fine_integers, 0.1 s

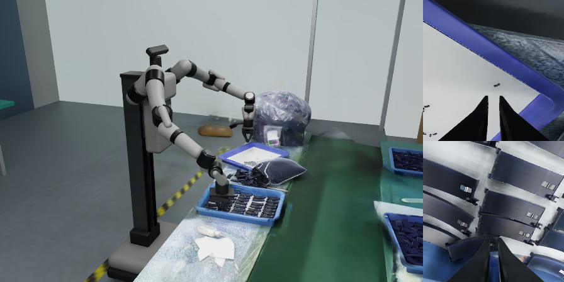R 479 -410 22, -3 1 -100, 95 33 -3, 8. L 403 323 76, 0 1 -100, -17 99 0, 11. Camera 906 -1720 836, -32 88 -34, 94 34 0
47898,-40997,2227,-18046,-25300,146,808,40294,32343,7636,-2713,31289,79,1071

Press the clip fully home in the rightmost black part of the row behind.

48474,-41197,2637,-18717,-25082,-111,661,40471,32210,7751,-2701,31340,66,1184
